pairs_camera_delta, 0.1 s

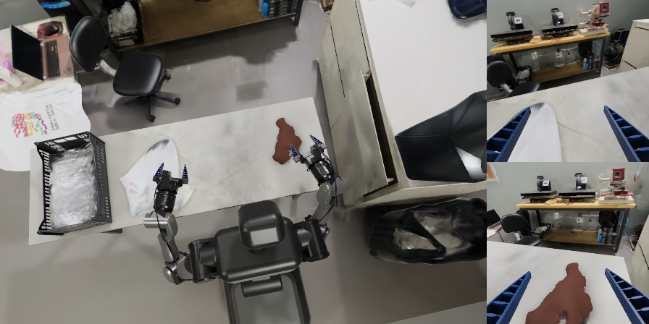R 281 -98 1423, -42 -77 49, 90 -43 9, 101. L -334 20 1420, 8 -86 50, 100 8 -2, 101. Camera 1570, -4 -27 -96

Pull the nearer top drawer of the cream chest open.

R: position x=+4 y=+0 z=+3 rotation rx=-0.5 ry=+0.7 rz=+0.3
